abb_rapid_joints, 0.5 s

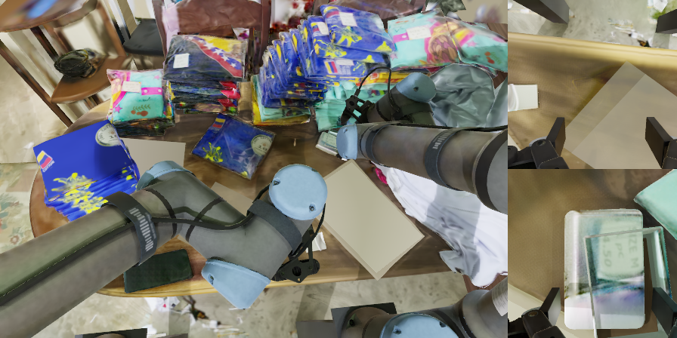R joints -88 -109 -120 -32 102 -55, 536 -362 40, 14 21 -97, 84 -54 0, 80. L joints -134 -89 -122 -59 90 -231, 219 -86 136, 0 0 -100, -10 99 0, 72. Camera 77 -3 766, 48 -8 -87, -9 -100 4
T_ROB_R: MoveAbsJ [-87.6,-108.9,-120.0,-32.2,102.3,-55.0], vmax, fine, tool0;
T_ROB_R: g_MoveTo 80.2;
T_ROB_L: MoveAbsJ [-133.7,-88.9,-121.7,-59.5,90.0,-230.6], vmax, fine, tool0;
T_ROB_L: g_MoveTo 71.7;

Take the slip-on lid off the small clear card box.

T_ROB_R: MoveAbsJ [-87.5,-109.1,-119.7,-32.7,102.3,-54.9], vmax, fine, tool0;
T_ROB_R: g_MoveTo 55.2;
T_ROB_L: g_MoveTo 71.8;
